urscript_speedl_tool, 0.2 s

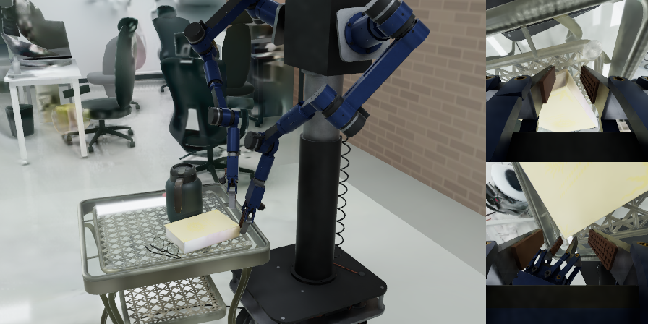R -39 784 1670, -2 89 -45, 2 45 89, 62. L -1 850 1636, -31 95 -4, 12 0 -99, 36. Base. Camera 887, 0 34 94, 100 0 0

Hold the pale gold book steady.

speedl(in_tool([0.000, 0.000, 0.000, 0.00, 0.00, 0.00]), a=5) # right
rq_move(47) # right
speedl(in_tool([-0.011, -0.001, 0.031, 0.00, 0.01, 0.00]), a=5) # left
rq_move(135) # left
set_base([0.000, 0.000, 0.00])
